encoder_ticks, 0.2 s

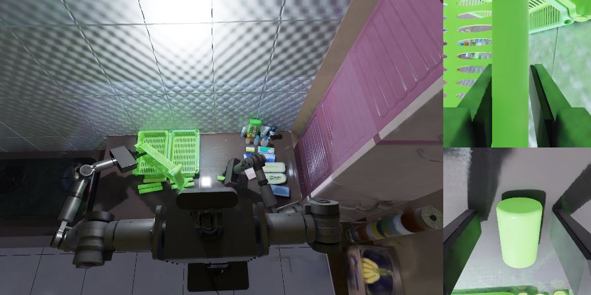R joints 116 -93 -106 -80 26 93 123, 391 -64 16, 9 41 -91, -98 21 0, 40. L joints -83 -49 95 -97 78 -50 67, 497 383 187, 51 -76 -41, 79 60 -12, 15. Camera -132 -33 1419, 46 -2 -89, -4 -100 0
3370,985,837,1139,2345,3105,3446,40,1108,1489,3126,944,2936,1484,2816,15

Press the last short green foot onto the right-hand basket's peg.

3372,985,834,1140,2345,3106,3443,20,1108,1489,3126,944,2936,1484,2816,0
